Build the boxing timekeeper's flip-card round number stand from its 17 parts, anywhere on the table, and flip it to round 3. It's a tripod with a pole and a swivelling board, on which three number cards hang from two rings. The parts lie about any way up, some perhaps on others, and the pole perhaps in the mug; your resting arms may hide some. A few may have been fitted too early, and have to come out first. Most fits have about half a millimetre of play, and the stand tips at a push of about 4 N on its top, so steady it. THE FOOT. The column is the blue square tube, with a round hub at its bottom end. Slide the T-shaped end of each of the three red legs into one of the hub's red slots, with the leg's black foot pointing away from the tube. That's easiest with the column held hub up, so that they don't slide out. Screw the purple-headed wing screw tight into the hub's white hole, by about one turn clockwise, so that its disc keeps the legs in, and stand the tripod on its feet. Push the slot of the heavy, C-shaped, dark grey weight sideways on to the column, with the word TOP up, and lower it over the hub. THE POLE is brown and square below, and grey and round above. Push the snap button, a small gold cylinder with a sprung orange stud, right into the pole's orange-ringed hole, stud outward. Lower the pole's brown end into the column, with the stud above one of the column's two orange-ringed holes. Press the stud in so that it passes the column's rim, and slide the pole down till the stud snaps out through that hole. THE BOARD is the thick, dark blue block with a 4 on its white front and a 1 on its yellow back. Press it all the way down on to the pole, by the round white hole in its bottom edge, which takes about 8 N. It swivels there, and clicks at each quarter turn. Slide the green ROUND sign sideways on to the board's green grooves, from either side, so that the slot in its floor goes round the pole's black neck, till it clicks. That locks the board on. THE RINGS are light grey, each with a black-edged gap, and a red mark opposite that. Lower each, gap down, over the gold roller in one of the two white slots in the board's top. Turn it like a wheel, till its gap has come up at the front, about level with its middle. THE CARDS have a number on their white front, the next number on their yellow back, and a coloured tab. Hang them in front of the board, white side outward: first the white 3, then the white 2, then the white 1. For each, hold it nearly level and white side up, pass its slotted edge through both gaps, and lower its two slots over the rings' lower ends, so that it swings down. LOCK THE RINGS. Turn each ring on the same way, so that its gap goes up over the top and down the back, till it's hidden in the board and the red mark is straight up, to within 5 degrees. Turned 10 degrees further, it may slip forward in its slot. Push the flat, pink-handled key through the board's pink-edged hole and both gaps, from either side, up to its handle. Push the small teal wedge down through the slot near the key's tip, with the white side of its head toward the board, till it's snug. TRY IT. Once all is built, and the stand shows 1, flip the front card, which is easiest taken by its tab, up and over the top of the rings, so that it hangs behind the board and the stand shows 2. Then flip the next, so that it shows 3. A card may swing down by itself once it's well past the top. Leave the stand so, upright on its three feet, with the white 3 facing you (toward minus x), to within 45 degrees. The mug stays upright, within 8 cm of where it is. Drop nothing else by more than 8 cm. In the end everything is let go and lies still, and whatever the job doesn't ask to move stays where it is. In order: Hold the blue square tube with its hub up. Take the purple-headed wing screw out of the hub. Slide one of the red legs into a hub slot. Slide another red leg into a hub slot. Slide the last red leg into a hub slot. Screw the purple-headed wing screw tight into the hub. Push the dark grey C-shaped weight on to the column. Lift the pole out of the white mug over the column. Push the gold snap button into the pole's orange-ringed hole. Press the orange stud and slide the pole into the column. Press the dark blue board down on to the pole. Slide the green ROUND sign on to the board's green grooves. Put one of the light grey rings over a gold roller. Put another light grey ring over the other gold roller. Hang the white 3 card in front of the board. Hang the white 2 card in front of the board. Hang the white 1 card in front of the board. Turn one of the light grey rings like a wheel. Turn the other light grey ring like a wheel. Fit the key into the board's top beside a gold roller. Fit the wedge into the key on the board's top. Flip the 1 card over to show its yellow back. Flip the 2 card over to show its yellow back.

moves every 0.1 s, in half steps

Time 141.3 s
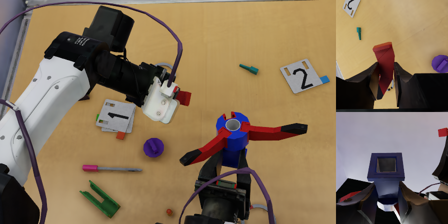C564 R512656308528519594404510527031 L487668339578562495455549425024

L576294475582540412490
L576288465588546412490
L573294457592552414490
L569300451595554417490
L562322446593554426490
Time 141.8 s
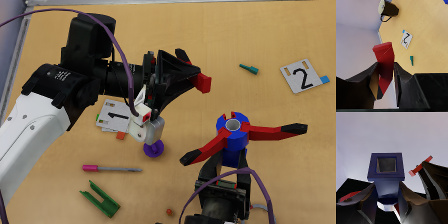C564 R512656308528519594404510527031 L498644334596526493473588460024

L554340442590552432490
L546370443582546442490
L536398443575540451490
L527438450560528462490
L519472457544520471490
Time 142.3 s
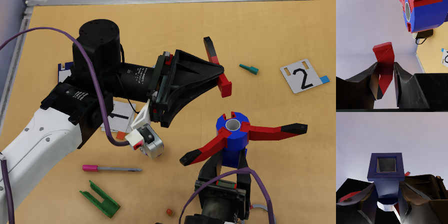C564 R512656308528519594404510527031 L507635326597506476492600494024

L512498467529512482490
L506506476519506489490
L503488486517504491490
L501478490517502491490
L501468492517502491490
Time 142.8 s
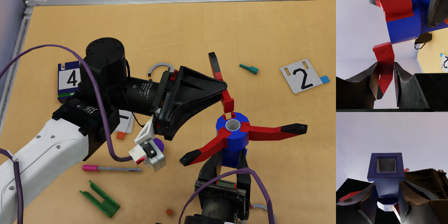C564 R512656308528519594404510527031 L508640323596504473494600496024

L501468492517502491490
L501468492515502491490
L502468494515502491490
L502470494514502493490
L502474494510500493490
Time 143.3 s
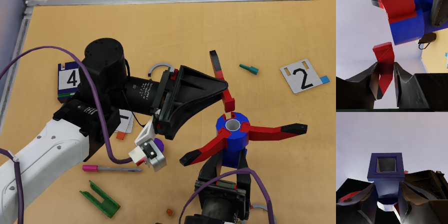C564 R512656308528519594404510527031 L508638323596503472497600500024

L500480496508500495490
L498482498506500498490
L498490498
L498494500
L498498502
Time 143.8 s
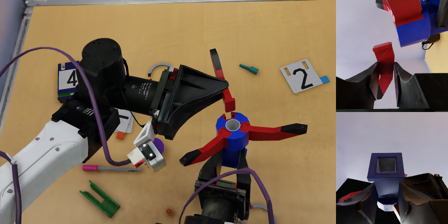C564 R512656308528519594404510527031 L508636322596503472498600503024

L500498504
L500496504
L500494504
L500494504
L500494504
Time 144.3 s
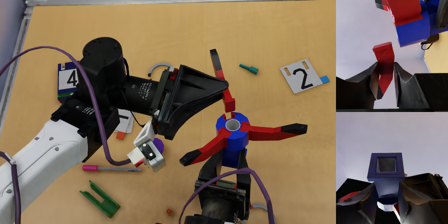C564 R512656308528519594404510527031 L508636322596503472498600503024

L500496504
hold
hold
hold
hold
L500508498500498502490
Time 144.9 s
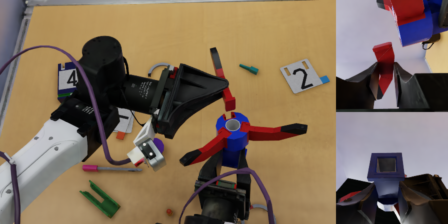C564 R512656308528519594404510527031 L508636322596503472498600503024

L498512494500496502490
L498516494
L497516492
L497520490
L499528490
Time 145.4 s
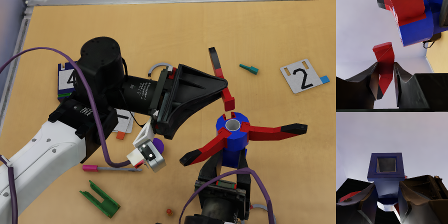C564 R512656308528519594404511527031 L508636322596503473498600505024

L499532490
L501526492
L501522492
L501516492
L501516492
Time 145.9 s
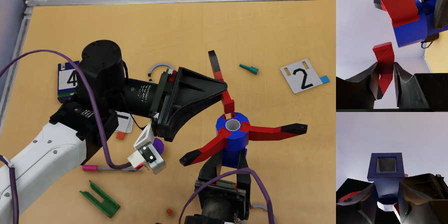C564 R512656308528519594404511527031 L508637321596504473497600504024

L501518492
L501518492
L502514494
L500506498
hold
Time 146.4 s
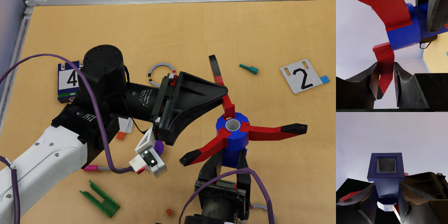C564 R512656308528519594404511527031 L508639321596504474497600503024

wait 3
L500496500
L500490500502500498490
L496490502
L494492504
L494496504
